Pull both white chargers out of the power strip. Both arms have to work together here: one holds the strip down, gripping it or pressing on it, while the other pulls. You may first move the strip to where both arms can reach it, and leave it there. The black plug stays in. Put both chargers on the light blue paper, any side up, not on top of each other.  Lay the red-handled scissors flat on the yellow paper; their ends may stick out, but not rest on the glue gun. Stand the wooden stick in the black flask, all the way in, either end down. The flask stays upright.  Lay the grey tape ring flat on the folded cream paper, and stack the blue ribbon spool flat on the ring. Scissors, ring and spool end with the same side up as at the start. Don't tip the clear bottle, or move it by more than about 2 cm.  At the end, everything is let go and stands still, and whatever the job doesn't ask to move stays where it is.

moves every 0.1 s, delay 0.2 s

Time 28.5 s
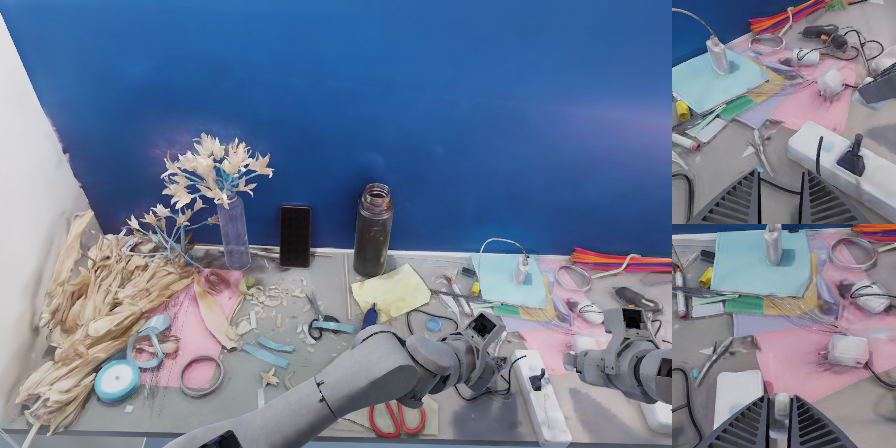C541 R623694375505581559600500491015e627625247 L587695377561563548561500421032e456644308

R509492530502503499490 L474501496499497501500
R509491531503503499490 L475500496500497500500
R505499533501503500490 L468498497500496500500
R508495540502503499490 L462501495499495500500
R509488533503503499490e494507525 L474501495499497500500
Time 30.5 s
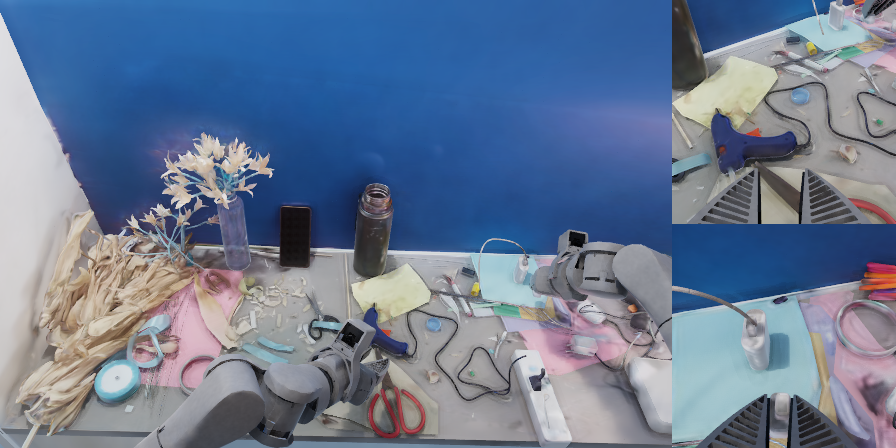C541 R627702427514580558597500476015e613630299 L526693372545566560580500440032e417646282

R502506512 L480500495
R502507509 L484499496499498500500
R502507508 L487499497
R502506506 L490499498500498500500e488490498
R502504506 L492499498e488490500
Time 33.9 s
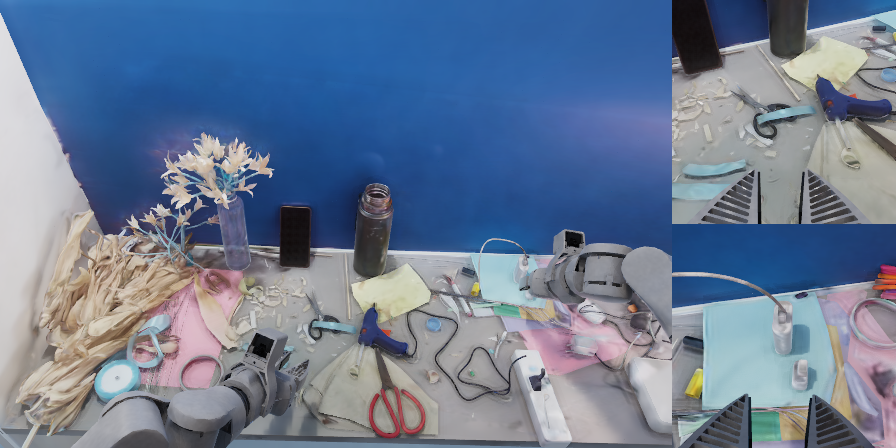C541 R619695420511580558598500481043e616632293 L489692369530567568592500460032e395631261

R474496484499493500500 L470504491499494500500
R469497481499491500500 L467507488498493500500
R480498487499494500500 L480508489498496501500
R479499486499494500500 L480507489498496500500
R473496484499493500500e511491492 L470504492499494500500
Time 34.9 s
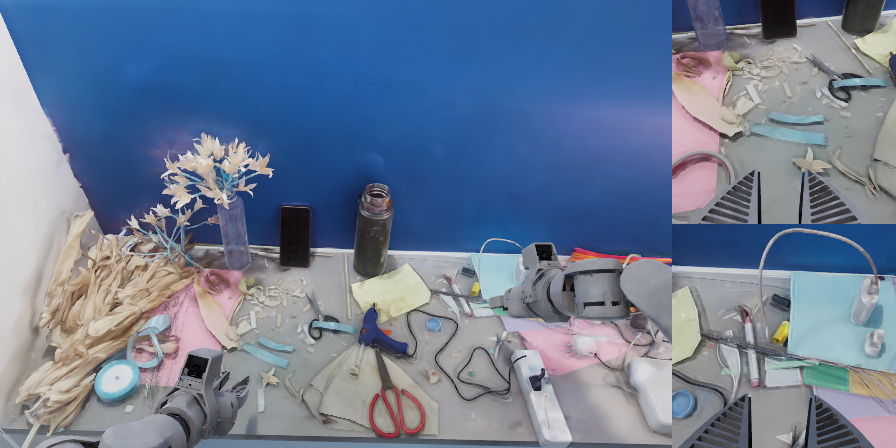C541 R596691405498582557600500504043e622629284 L461695361516570570597500478032e391620240

R481499488500496500500e507492496 L481506492499496500500
R480500487499497500500e507492496 L487506493499497500500
R474498485500496500500 L484504496499497500500
R468497485500495500500 L481504496499496501500
R479501489 L488504496
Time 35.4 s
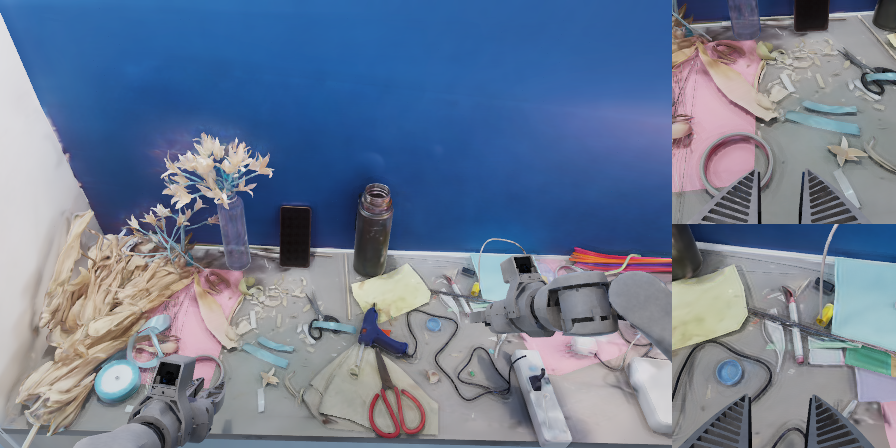C541 R582692396493583555599500514043e624627281 L449696358510570570599500486032e392617231

R478500489 L495502498
R472500485500498501500e502498497 L498501500
R464503481500497502500e503498497
R482498492
R480499491
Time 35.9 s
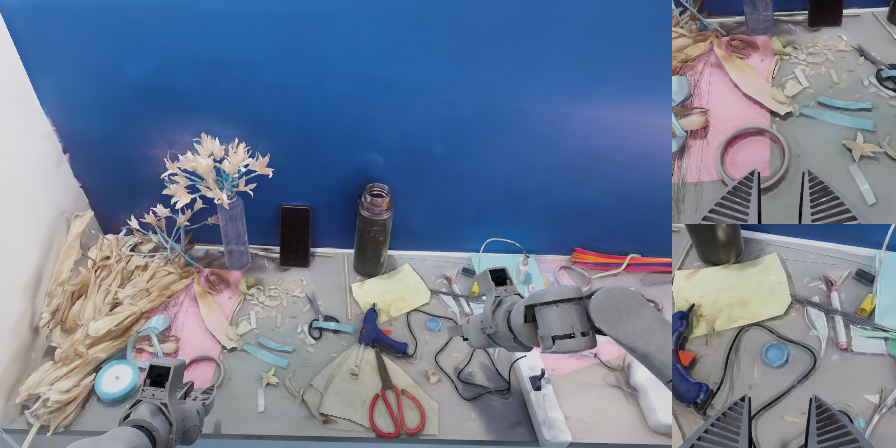C541 R569693388490584553598500519043e624629280 L445697357508571570599501488032e392616229

R473503485500499500500
R464505480e497503502
R477502489e503494503
R482496495
R475500489
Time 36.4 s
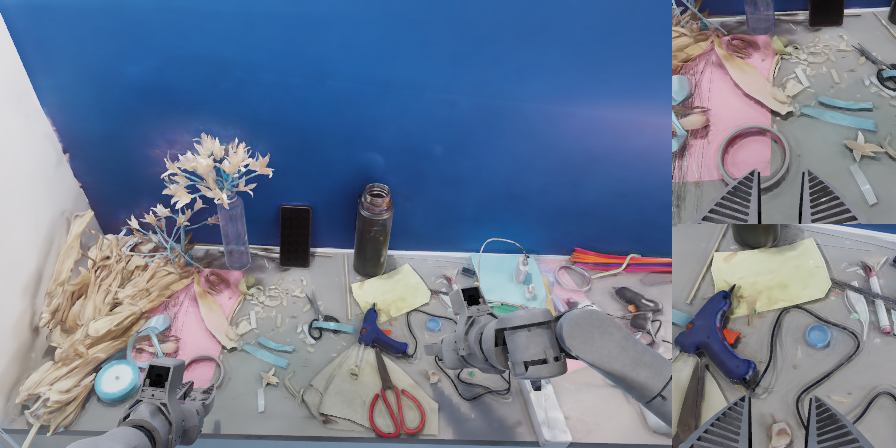C541 R557696380489584552598500522043e623629280 L445697357507571570599501489032e392616229

R472496490
R487485507504502501500
R485483510505502500500
R478493498503501500500
R475487503505502500500e499447547
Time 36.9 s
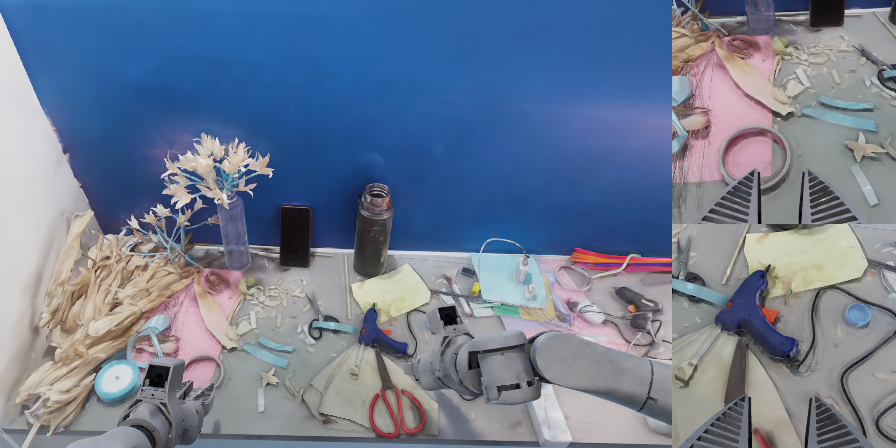C541 R546701371487586550597501523043e628617287 L445697357507571570599501489032e392616229

R477483509506502500500e489429568
R487481514506502499500e489437557
R496486515506502497500e488449547
R498489517506501498500e488464536
R493490519506500500500
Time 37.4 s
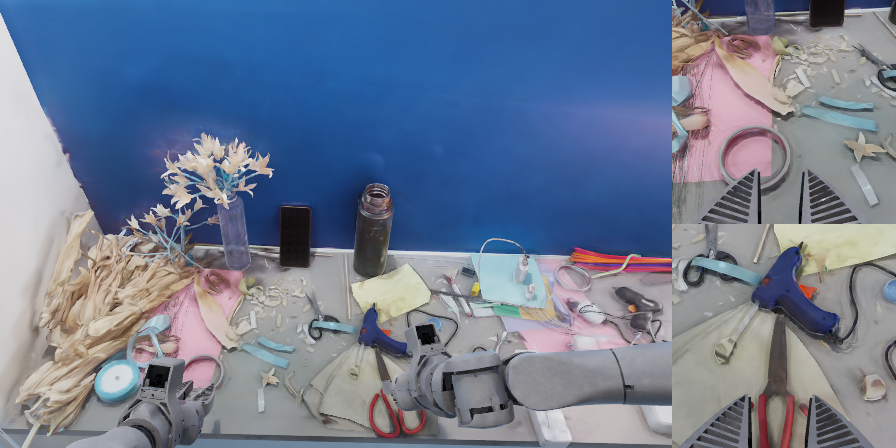C541 R537704364487586549598503522043e627603301 L445697357507571570599501489032e392616229

R494500506
R497505499
R498506498e492495512
R498505499e492493513
R495500503
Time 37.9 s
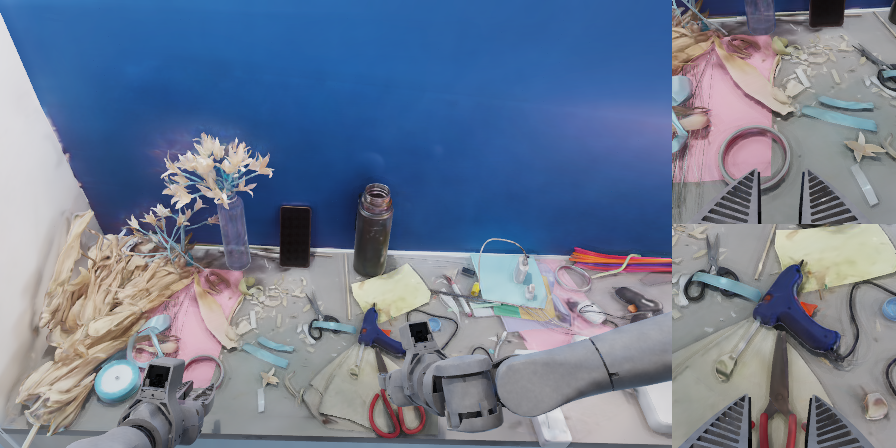C541 R535703367488584553598501522043e623596310 L445697357507571570599501489032e392616229

R497502501
R499504499
R500503499e494495508
Re495494507
R499497504
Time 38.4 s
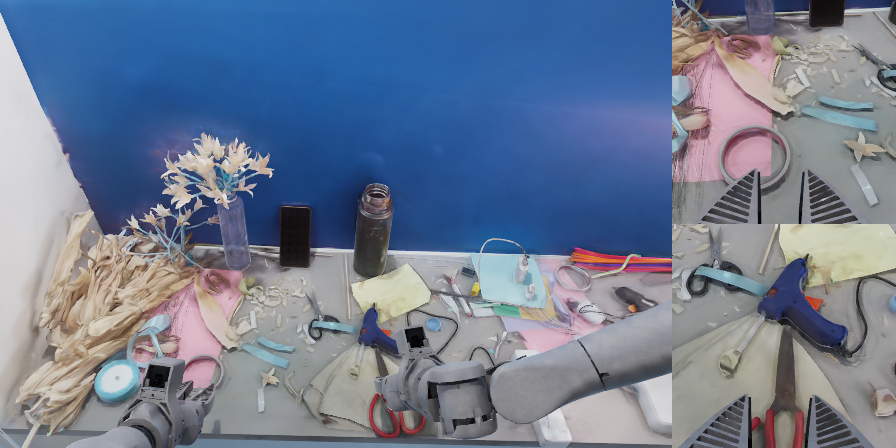C541 R534705366487584553597501522043e621595314 L445697357507571570599501489032e392616229

R501498503
R501499502
R501499501
hold
hold
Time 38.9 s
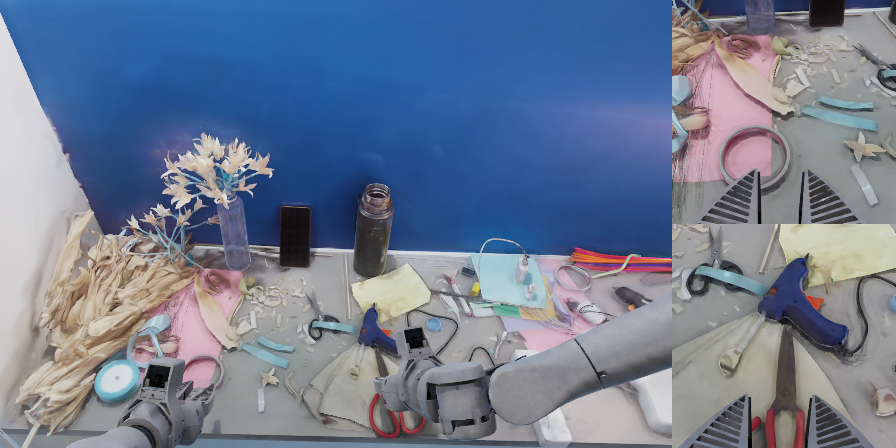C541 R533705367487584553598501522043e620593315 L445697357507571570599501489032e392616229

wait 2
R501501502
R500502504
R499503505
R498502504e492491511
R498502504e491489513
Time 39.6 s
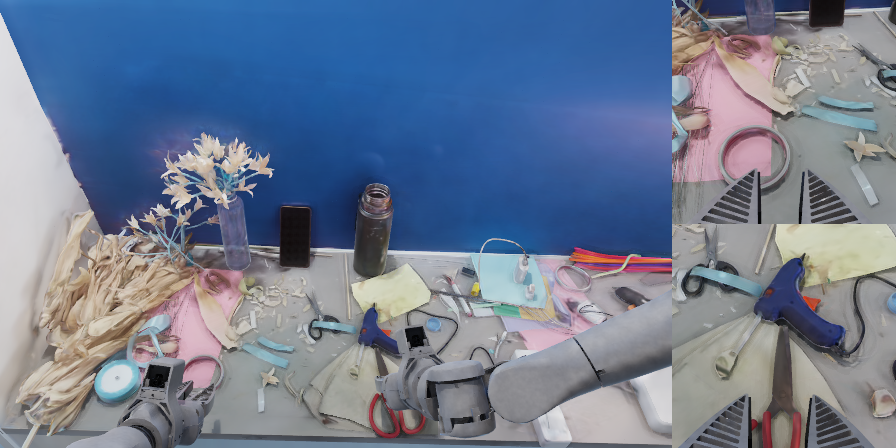C541 R534706368488584553598500521043e620593316 L445697357507571570599501489032e392616229

R496499509
R497501508
R499501504
R498501504e491491510
R497502505e489489512
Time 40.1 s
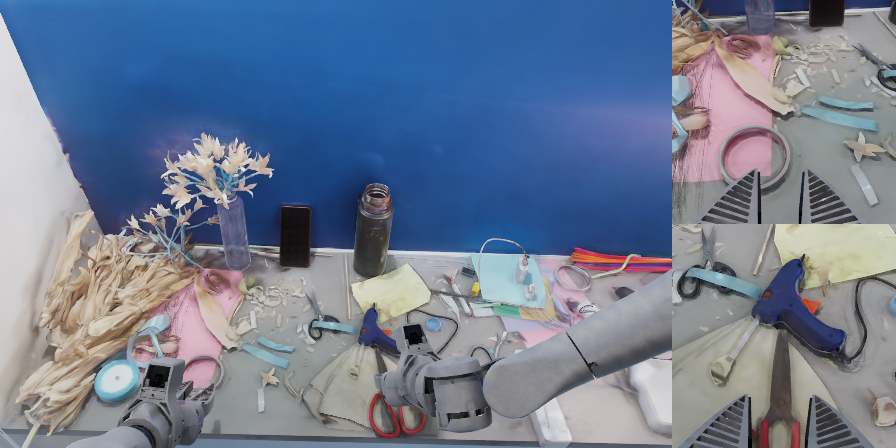C541 R534707370488584553598500521043e617590319 L445697357507571570599501489032e392616229

R496499509
R498501506
R499502504
R498503504e490491510
R498503504e488490512
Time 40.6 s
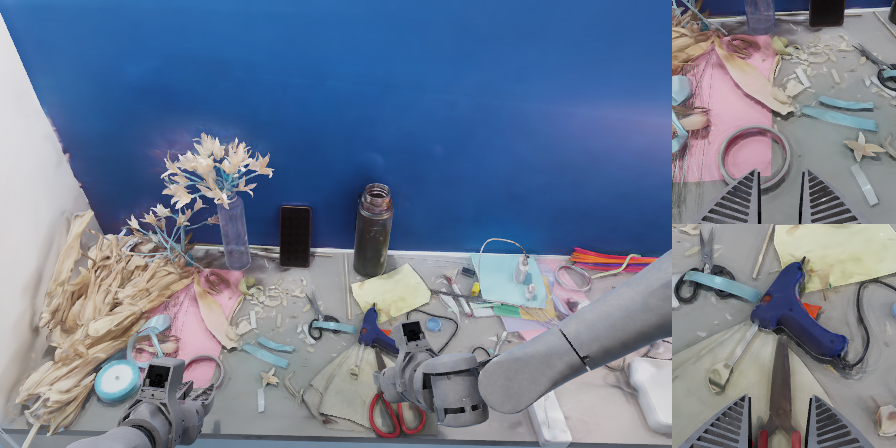C541 R534708372488584553598500521043e614587322 L445697357507571570599501489032e392616229

R496499507
R497500506
R499502505
R498503505e490494508
R497503503e487492510
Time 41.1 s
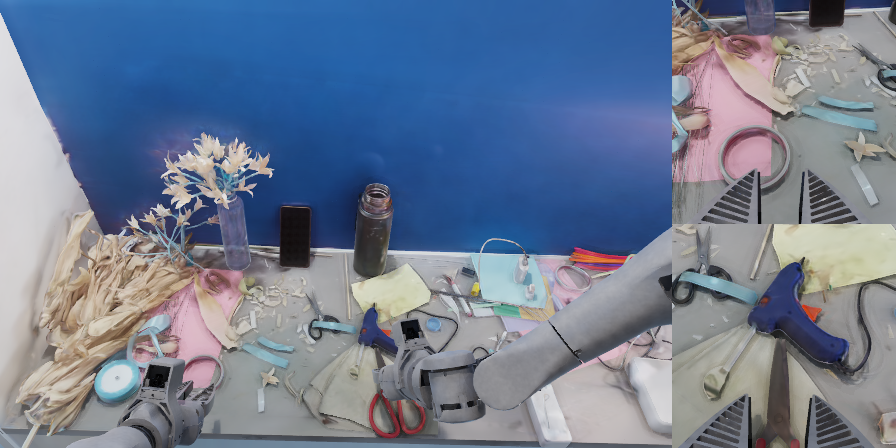C541 R534709373488584553598500521043e612585325 L445697357507571570599501489032e392616229

R496501505
R497503504
R499505503
R499505500e491497507
R498505499e489496508
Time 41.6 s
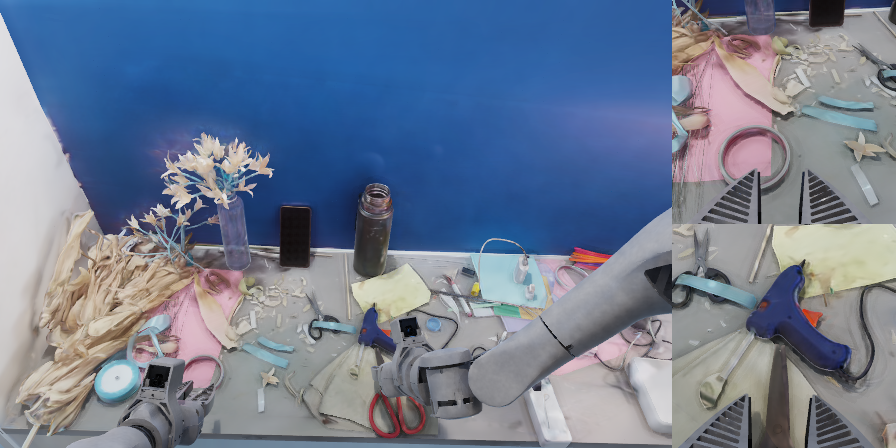C541 R533711376488584554598500521043e608583328 L445697357507571570599501489032e392616229

R497503502
R498505501
R499505499
R499505497
R499505496e492499505
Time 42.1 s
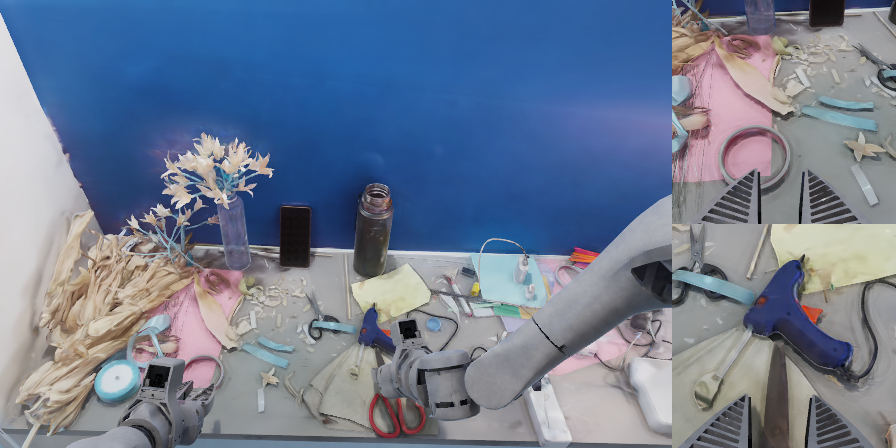C541 R533713376488584554598500521043e605582329 L445697357507571570599501489032e392616229

R498504496e491498506
R497501497
R498502496
R499503496
R499504495
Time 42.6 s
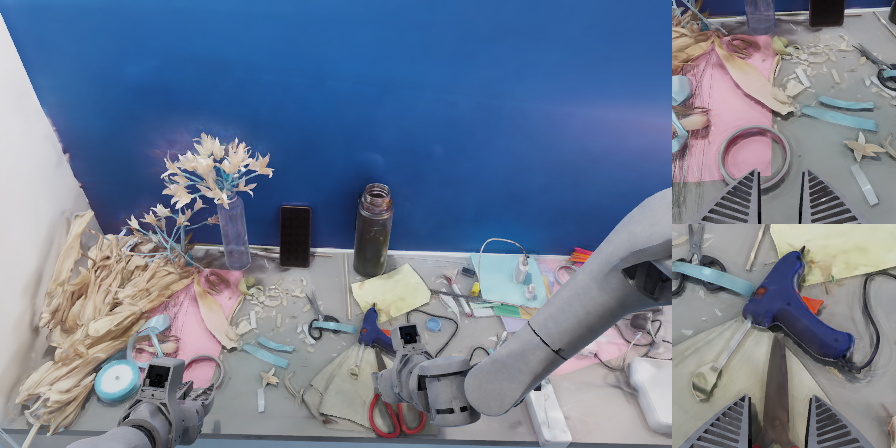C541 R534715375488584553598500521043e603582331 L445697357507571570599501489032e392616229

R499504494
R498504494e494501503
R498504494e493500504
R500500500500500500500
hold
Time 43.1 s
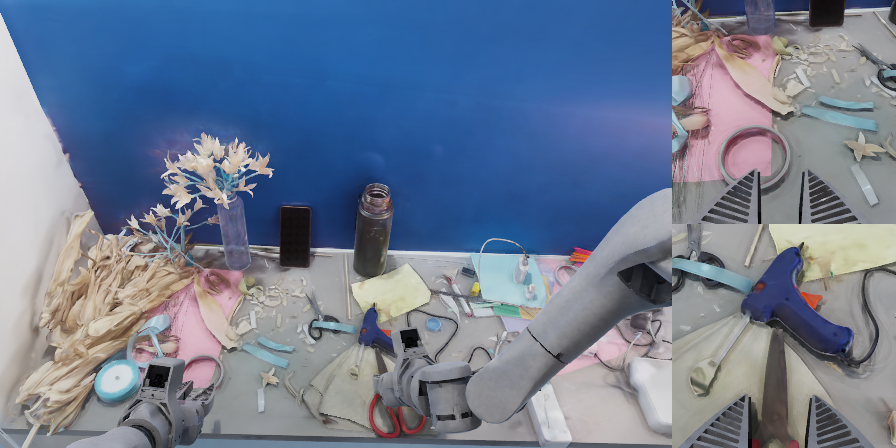C541 R534716374488583554598500521043e603582331 L445697357507571570599501489032e392616229

hold
R500501498
R500501498500500500460
R499501499500500500460
R499501499500500500477
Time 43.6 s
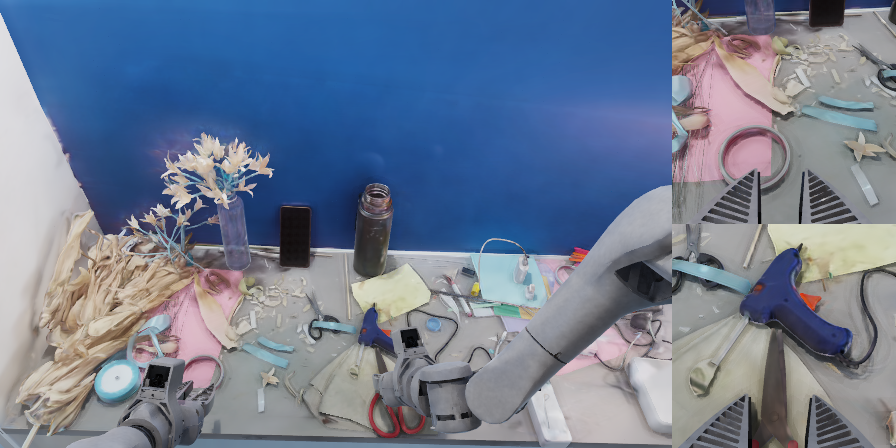C541 R534715374488583554598500520034e602582332 L445697357507571570599501489032e392616229

R499501499500500500482
R499501499500500500482
R499501499500500500482
R499490499
R499479499
R500470502
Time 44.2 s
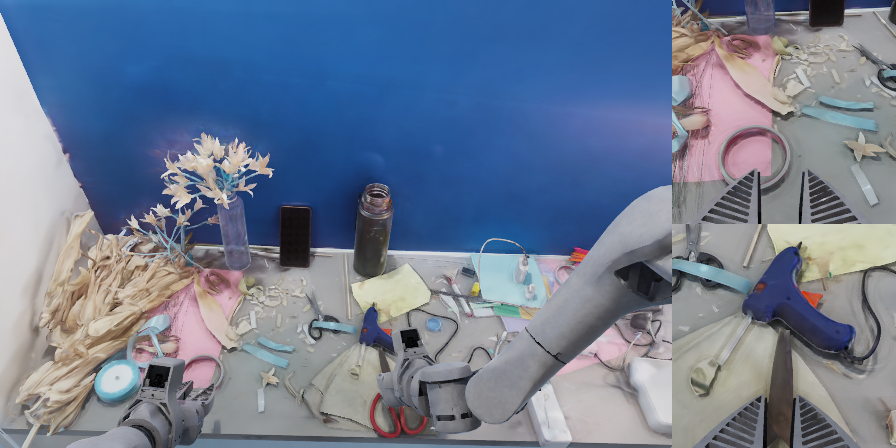C541 R534716374489583554598500520019e602582332 L445697357507571570599501489032e392616229

R500466503
R499477504
R498490504
R499497502
R498498501
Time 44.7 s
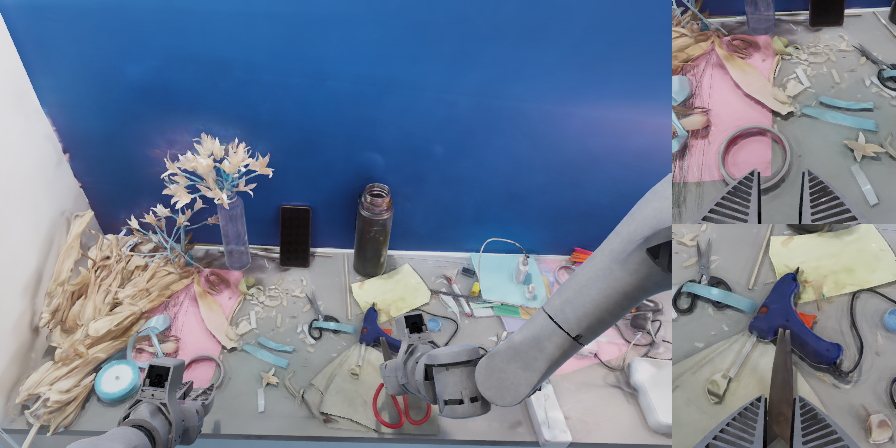C541 R534704374489583554598500521019e604572330 L445697357507571570599501489032e392616229

R498498501
R498498501
R499499500
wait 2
R502496515
R505493529
R505492527
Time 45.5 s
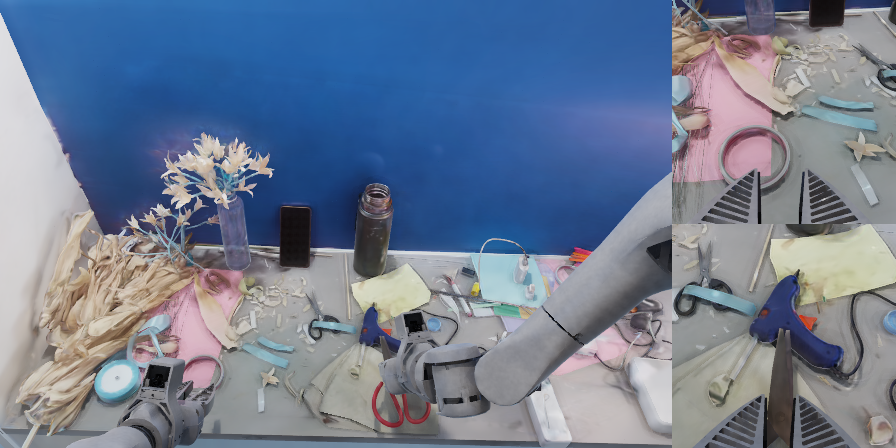C541 R534704374489583554598500521019e605572330 L445697357507571570599501489032e392616229

R505494527
R506496532
R508496537
R508497537e505504498
R508498537e504507498
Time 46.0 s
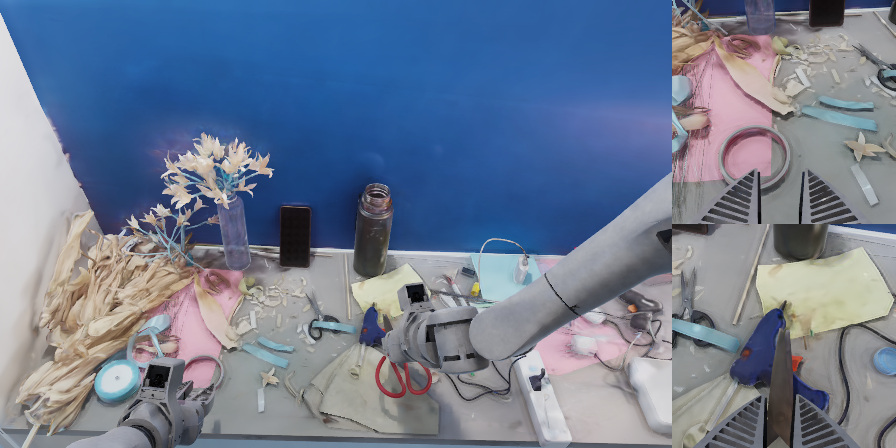C541 R537701388489583554598500521019e606569329 L445697357507571570599501489032e392616229

R510502534
R510503533499501500490
R509503534
R508503533
R507503533
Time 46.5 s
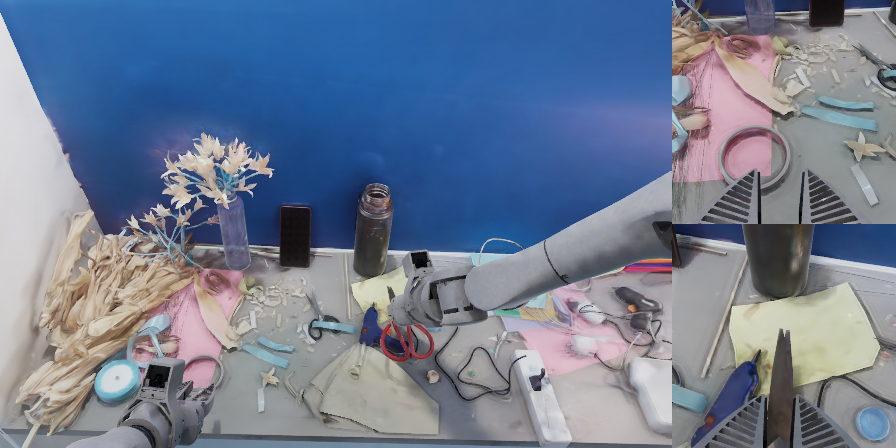C541 R541700407489583554598500520019e605570329 L445697357507571570599501489032e392616229

R507503534499501500490e494515505
R507503532e494516504
R510510530
R508512532
R504511524
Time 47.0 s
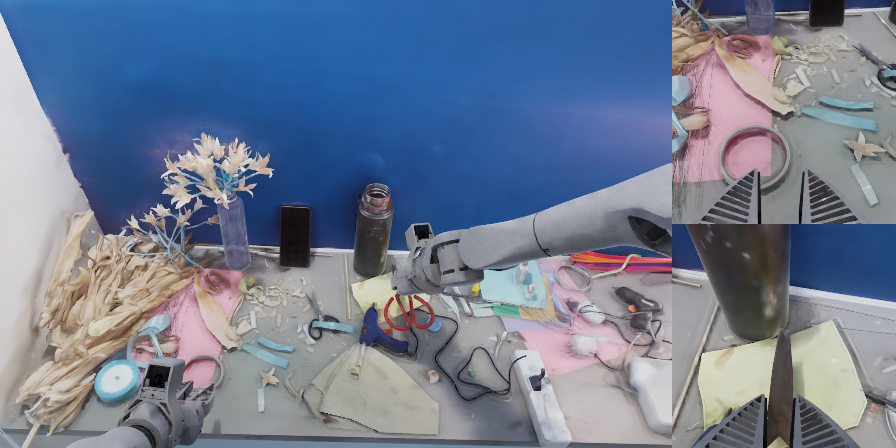C541 R544700425489583554598501519019e602575332 L445697357507571570599501489032e392616229

R502517517
R499521513
R499521510
R498514504
R498512502e497515500
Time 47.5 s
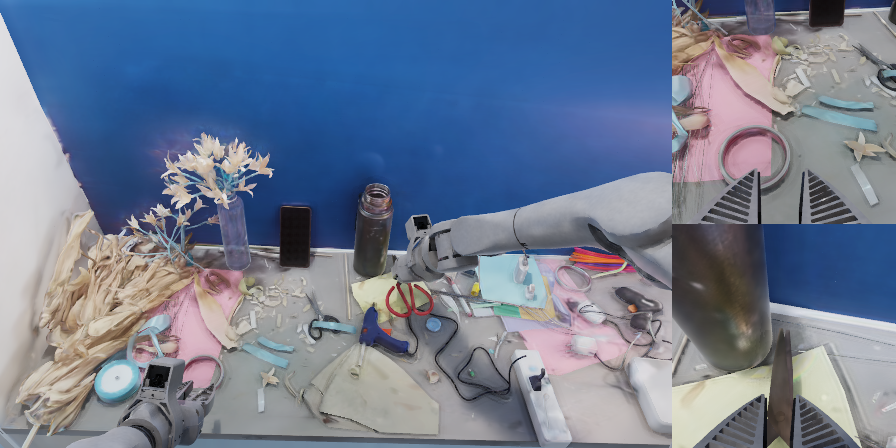C541 R546706437489583554598500519019e595583335 L445697357507571570599501489032e392616229

R498513503e496516500
R504515502
R501513501
R500510501
R500507500
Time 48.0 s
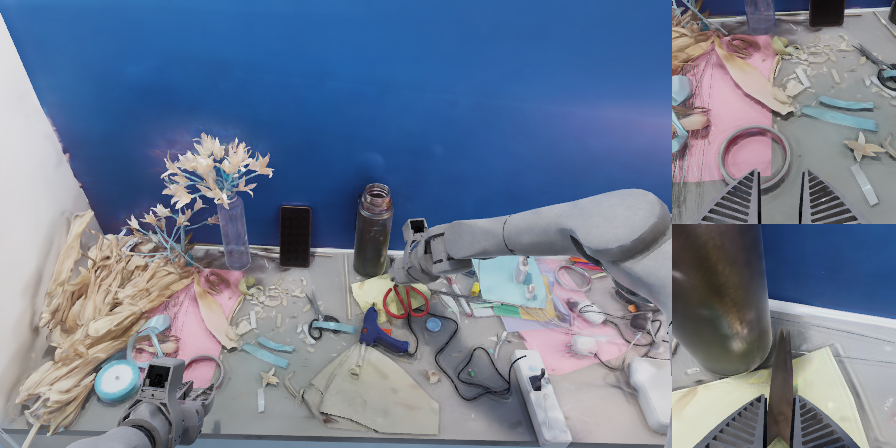C541 R545711439489584554598501518019e593589335 L445697357507571570599501489032e392616229

R500506499
R500507499
R500508499
R499508500
R499506500
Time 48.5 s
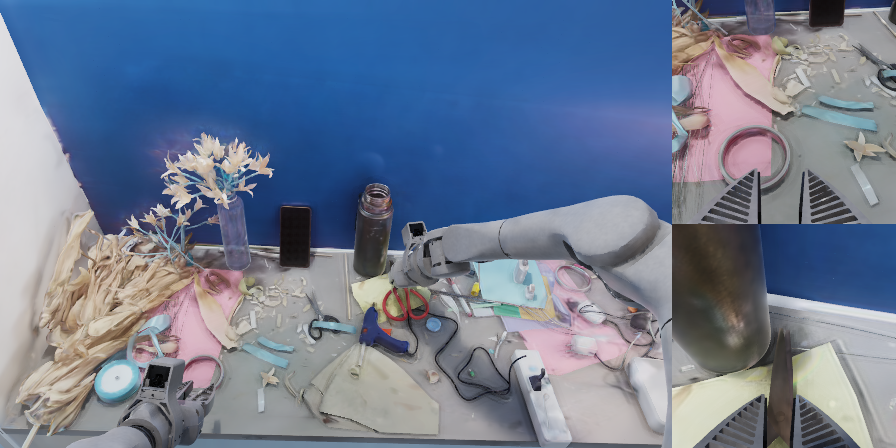C541 R545714439489584554598501518019e592591335 L445697357507571570599501489032e392616229

R500503500500500500520
R500501500501500500520
R500501500501500500518
hold
R501501502
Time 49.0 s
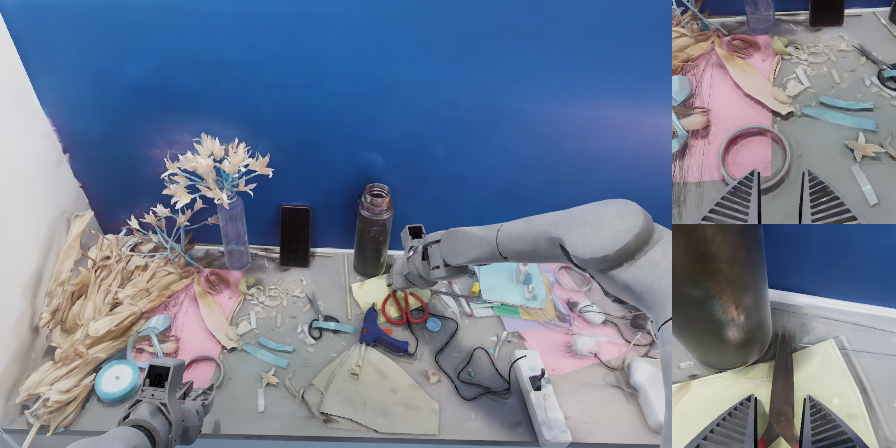C541 R545715439489584554598501518035e591592335 L445697357507571570599501489032e392616229

hold
hold
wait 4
R501488493
R503475486
R500464481500501499500
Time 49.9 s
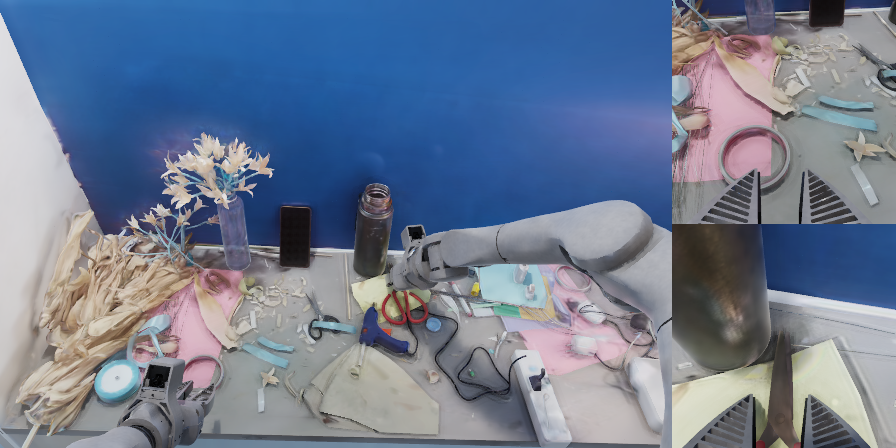C541 R545715438489584554598501519037e592591335 L445697357507571570599501489032e392616229

R493461477501503499500
R481474477501504501500e512486495
R474487480500504501500e503500499
R477497480499503500500
R475501478499504500500
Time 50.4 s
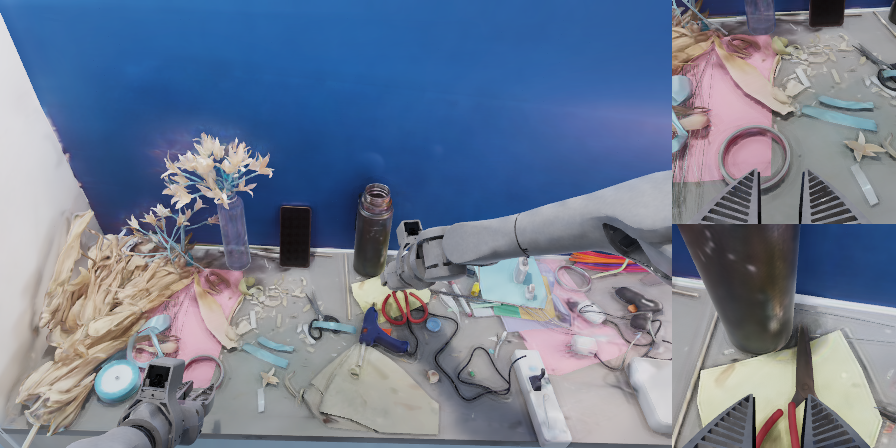C541 R539702428491583555599500515037e598581333 L445697357507571570599501489032e392616229

R471501478500504500500
R472502478499503500500
R473502478499503501500
R475501481500503501500e488508504
R479503482499503500500
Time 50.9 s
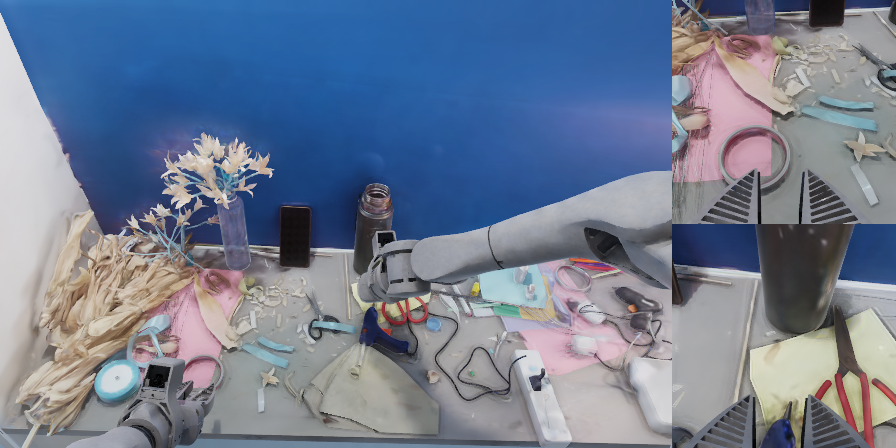C541 R526701418495583555600500509037e594583335 L445697357507571570599501489032e392616229

R483503485
R490502491
R494506493499501500500
R495509494e489498503
R495509495e488497504
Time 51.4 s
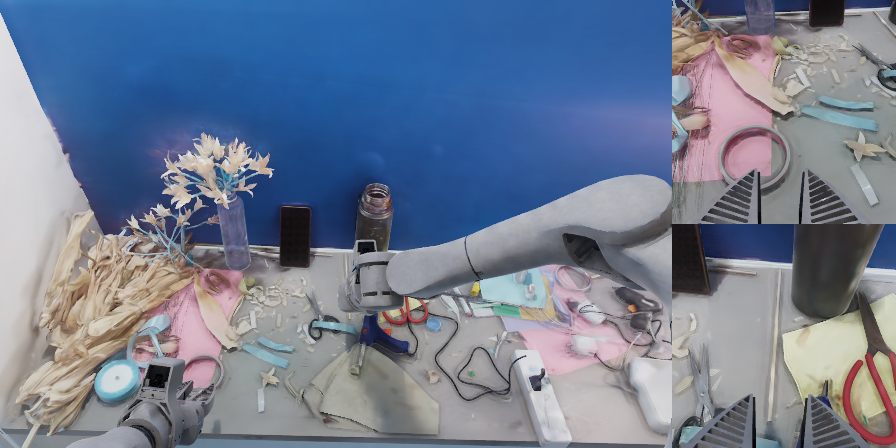C541 R518702412496583555600500507037e589585337 L445697357507571570599501489032e392616229

R496504498501501500500
R498503499
R500506496
R500507496e491496503
R500506497e490494503
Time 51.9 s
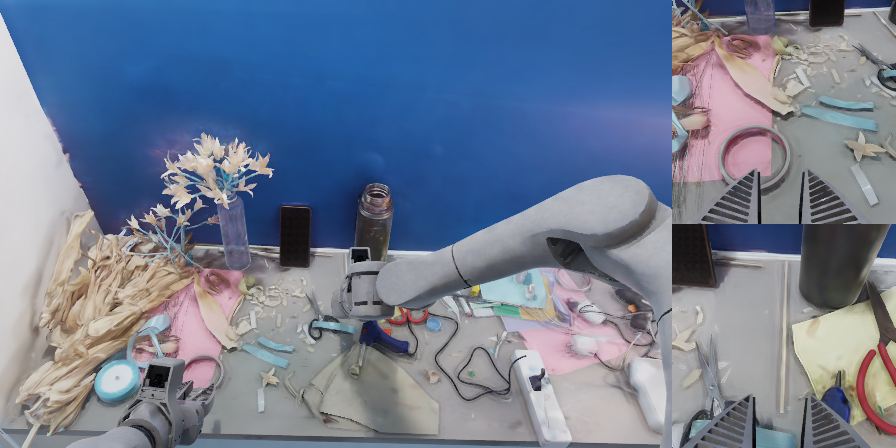C541 R515704411496583555600501505037e585586338 L445697357507571570599501489032e392616229

R497501501
hold
R503501500
R503501499
R503501499
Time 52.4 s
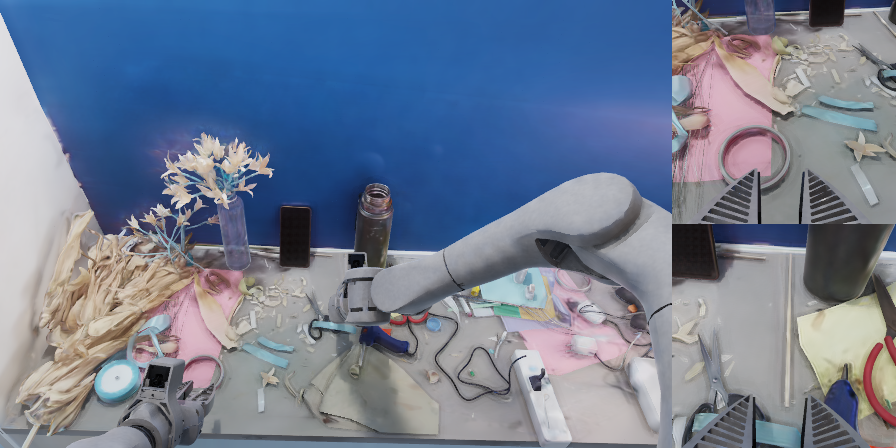C541 R514706410496583555600501506037e583585339 L445697357507571570599501489032e392616229

R503501499
R503501499
hold
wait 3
R501506510500501500477
R501511517500501500477
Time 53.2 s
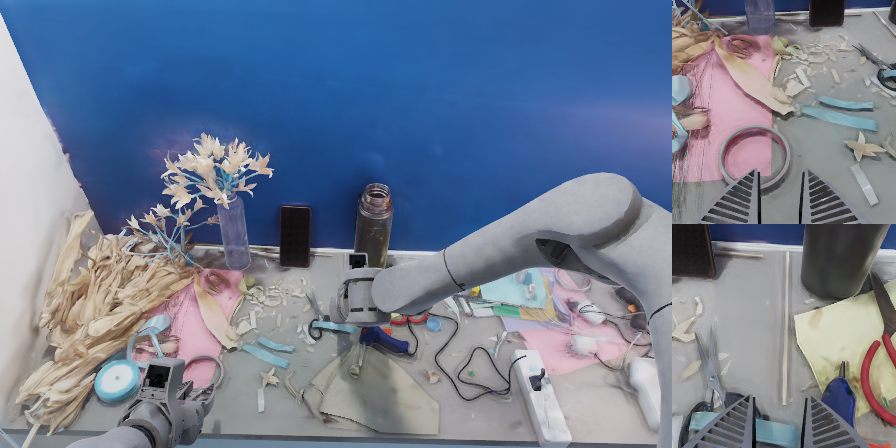C541 R514707409497583555600501505037e583585339 L445697357507571570599501489032e392616229

R499512511499500500490
R498512507
R497511507
R497511506
R497509503
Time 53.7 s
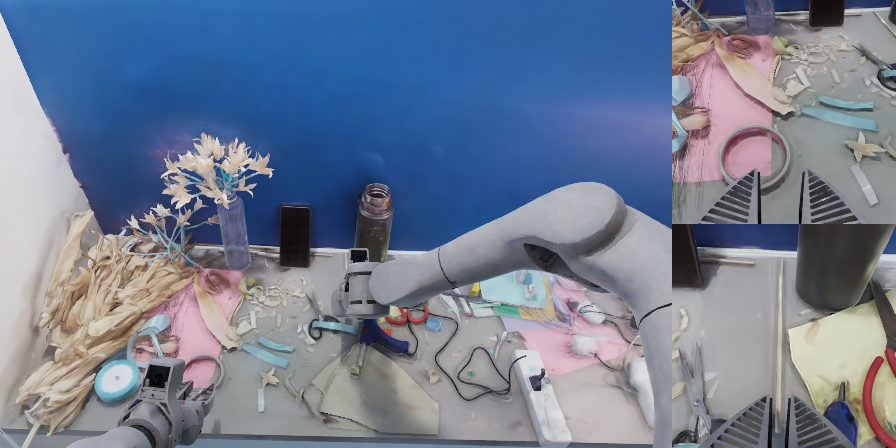C541 R515710417498583555600500504012e581588339 L445697357507571570599501489032e392616229

R497508500
R497508499
R497508498
R498507498
R498507497
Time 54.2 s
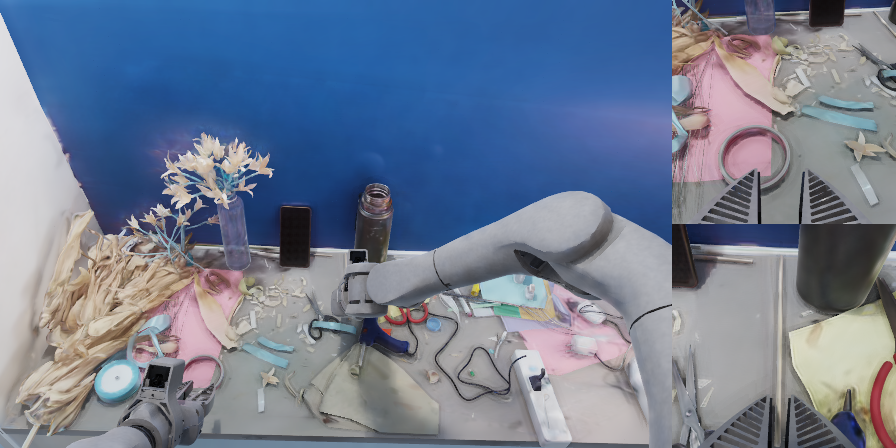C541 R515714419498583555600501503012e579591339 L445697357507571570599501489032e392616229

R499508495
R499507496
R498504498
R498501499
hold
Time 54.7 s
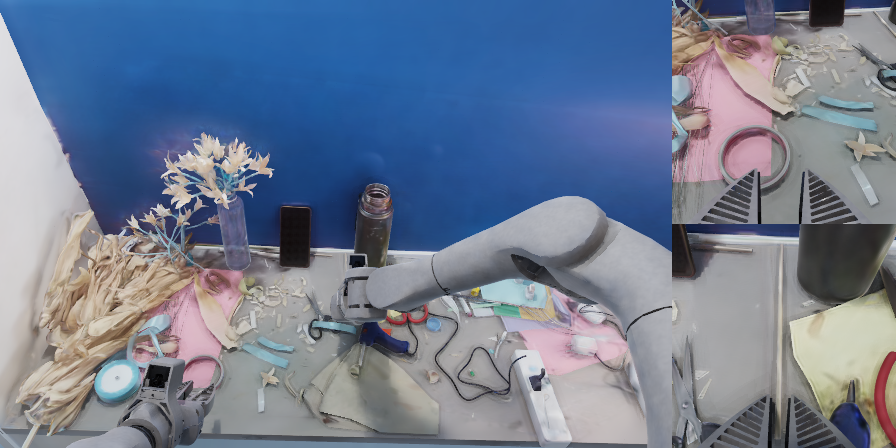C541 R515716417497584554600501503012e578593338 L445697357507571570599501489032e392616229

hold
hold
R499501500500500499496
R500502499
R500502498
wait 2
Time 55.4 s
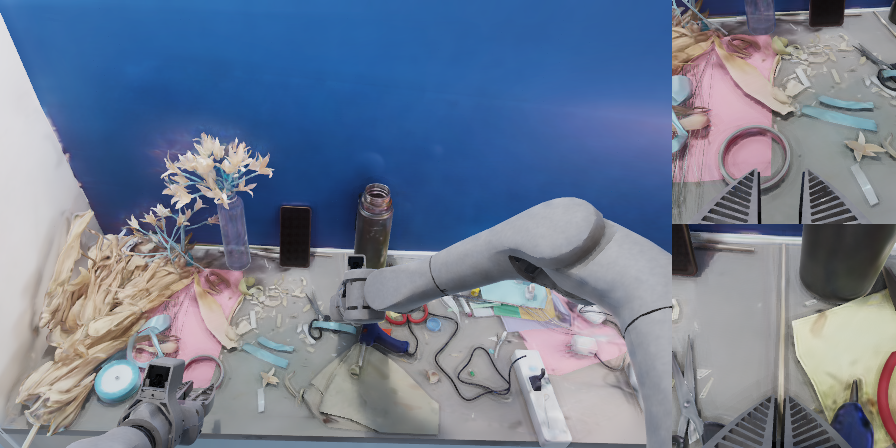C541 R515717417498584555600500504005e578593338 L445697357507571570599501489032e392616229

hold
hold
hold
R500501499
hold
hold
hold
hold
R500500499
R500501498
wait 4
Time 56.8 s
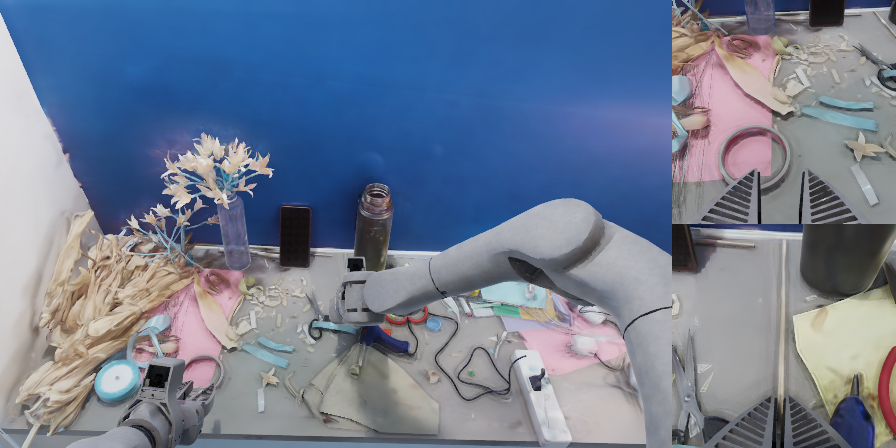C541 R515717416498584555600500504005e578593338 L445697357507571570599501489032e392616229

hold
R500501499
hold
hold
hold
hold
R500501499
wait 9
R500501499500500500496
hold
hold
hold
hold
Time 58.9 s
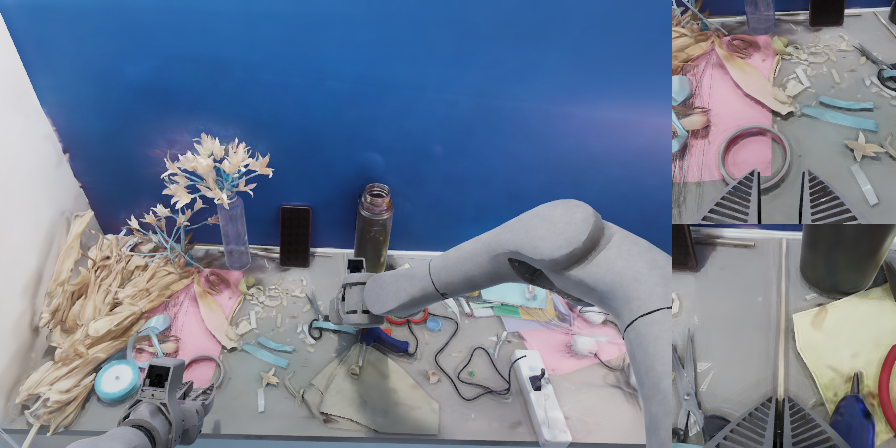C541 R515717416498584555600500504003e578593338 L445697357507571570599501489032e392616229

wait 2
R500489499
R500478500
R500466497
R499461491
R499474496
R499488502
R499495502
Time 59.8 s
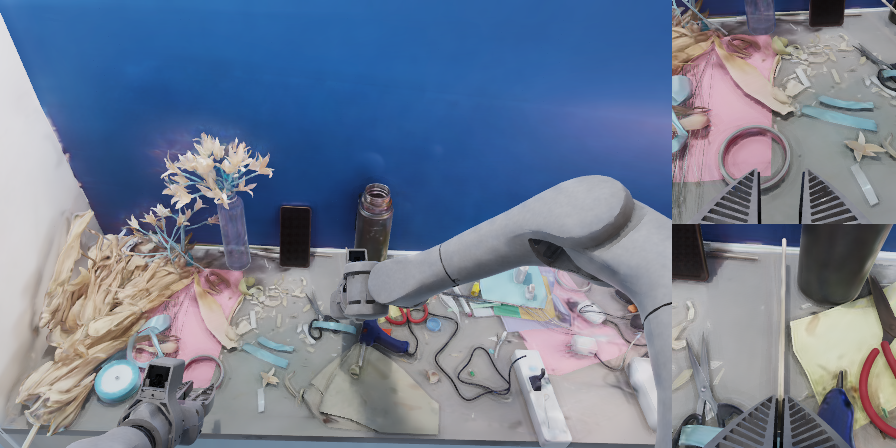C541 R515707413498584554600499504003e581586339 L445697357507571570599501489032e392616229

R499496502
R499497502
R499497502
R499497502
R499498501
hold
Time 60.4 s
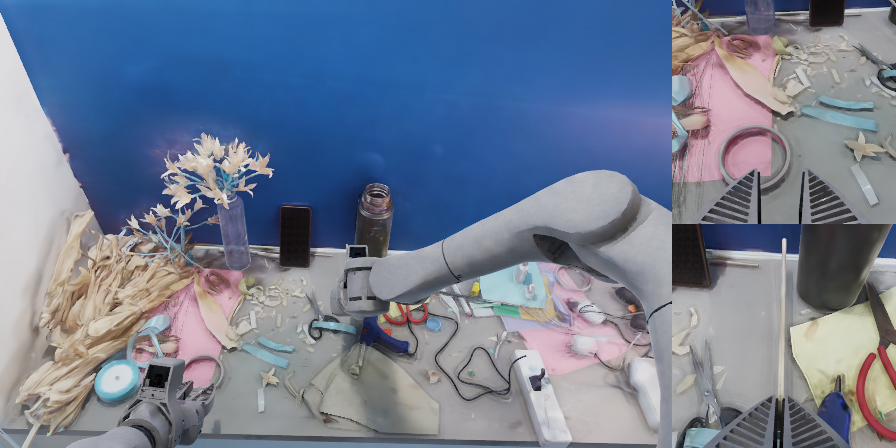C541 R515705413498584555600500504003e582584339 L445697357507571570599501489032e392616229

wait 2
R500483497504496498498
R500466493507493495498
R502454492510490492498
R502448492512488490498
R502450493511487489498
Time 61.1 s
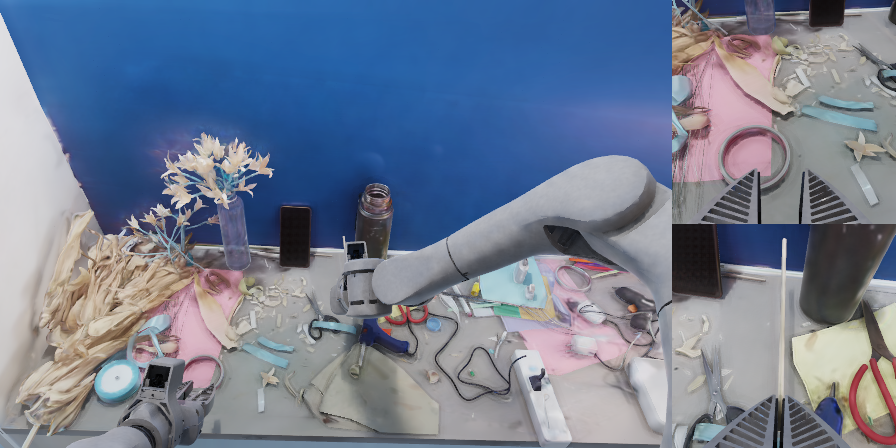C541 R515696411498580560599495510003e583577339 L445697357507571570599501489032e392616229

R501453494510486488498e488450494
R503461496509486487498e483450492
R501464499508486487498
R501470501506486486498
R506476500505486485498e478461487
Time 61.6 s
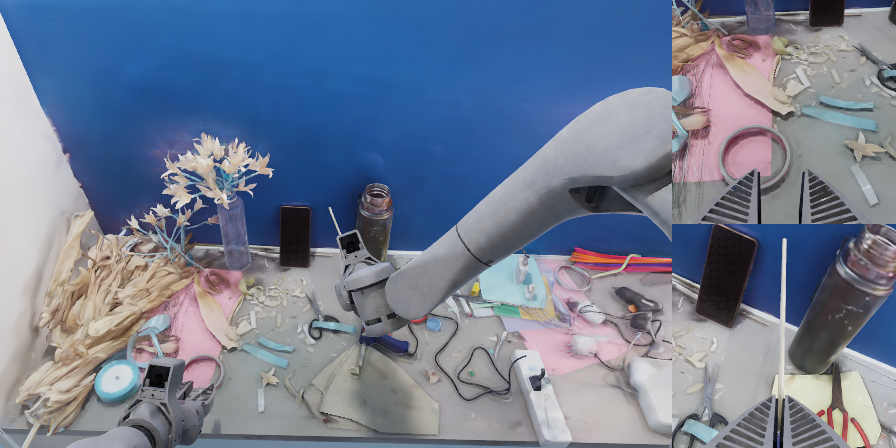C541 R517676407499570571593474527003e580557337 L445697357507571570599501489032e392616229

R507478500505486485498e474461485
R504476501506486485498
R505477501505486484498
R506479500505487484498
R507479500505487484498e478472481
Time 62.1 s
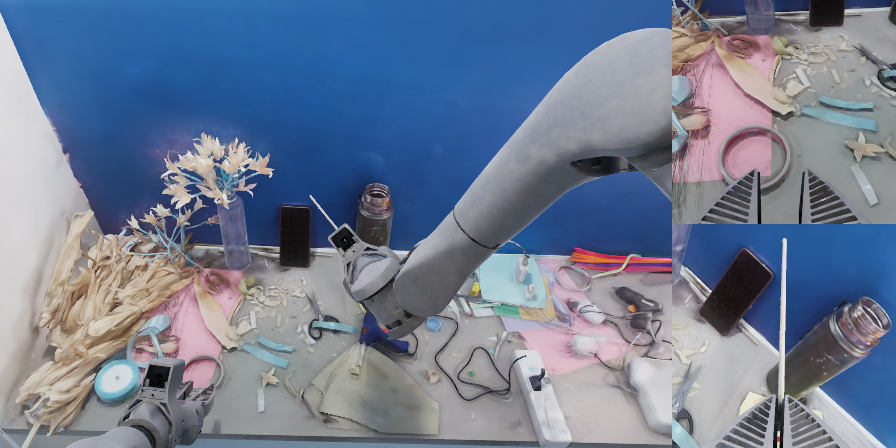C541 R519662408497563578573448545003e570538330 L445697357507571570599501489032e392616229

R508480500505487484498e479473480
R506478500505486484498
R508479500504487484498
R509479501505487484498
R509479501505487484498
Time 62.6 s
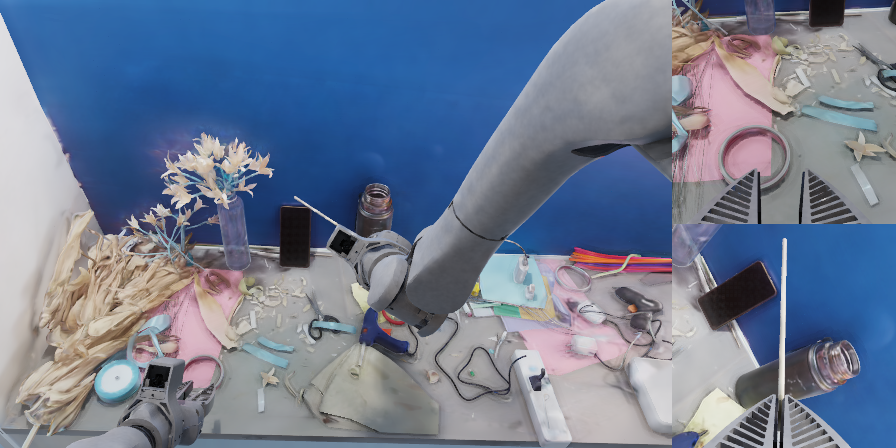C541 R521651408494557582545428553003e562526321 L445697357507571570599501489032e392616229

R509480500504487484498e504486487
R509479500505487484498e510488488
R510479501505489485498
R510479501505489485498
R510479501505488484498e507488486
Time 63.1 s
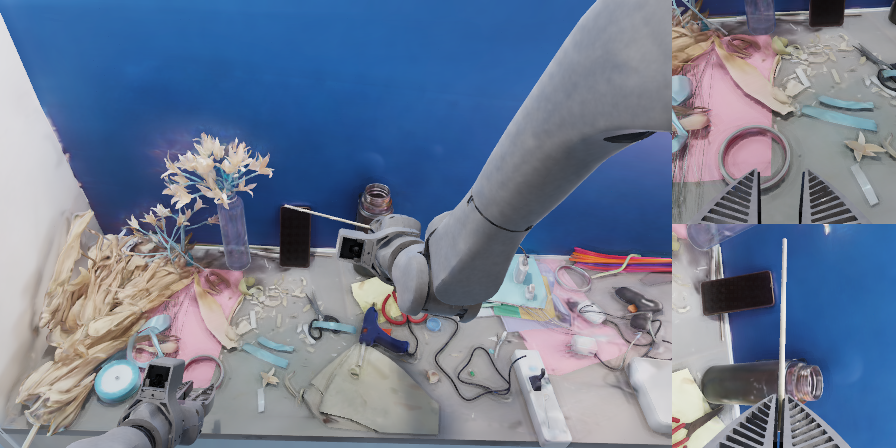C541 R523641408489552585511416553003e561518314 L445697357507571570599501489032e392616229

R511479502505489483498e512490489
R511480503505490484498
R508480502505490484498
R511481503506491483498
R511480504506491482498e508494491
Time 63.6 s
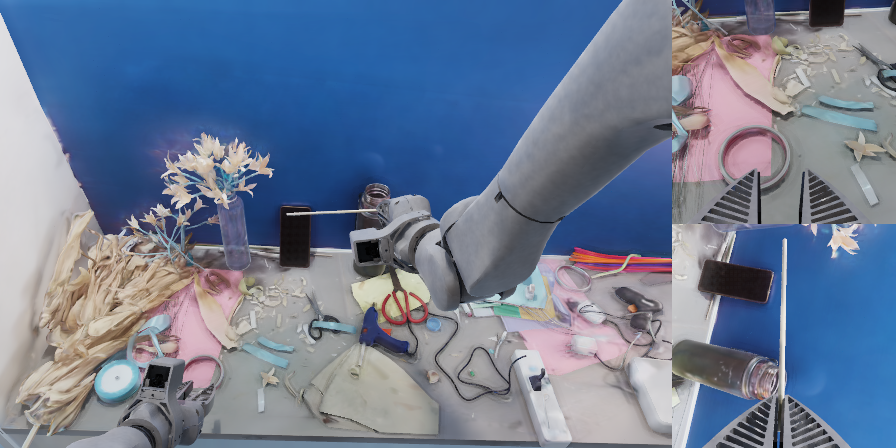C541 R526631409484548586481413545003e563513307 L445697357507571570599501489032e392616229

R511481504506491481498e513495494
R510480505506492483498
R509482505506492483498
R512481506507493482498e501496493
R512481506507493482498e505497496
